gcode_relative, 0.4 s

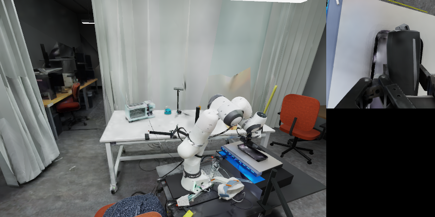R 593 102 199, 19 37 -91, 94 20 28, 47. Camera -458 -783 926, 28 90 -34, 95 -30 0

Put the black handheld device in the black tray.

G91 G1 X12.3 Y6.5 Z-0.7 A-0.1 B-0.6 C-3.2 S5.8
